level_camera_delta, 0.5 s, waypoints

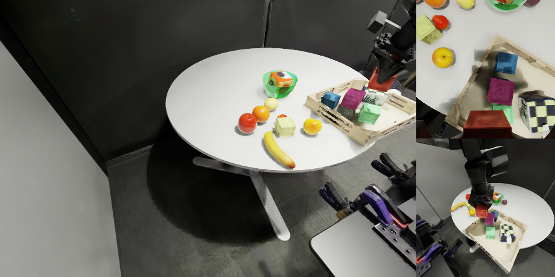R 524 354 582, -29 93 22, 57 -2 82, 50. Camera 559, -6 71 70, 100 8 0

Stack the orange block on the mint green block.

R552579521499492501458
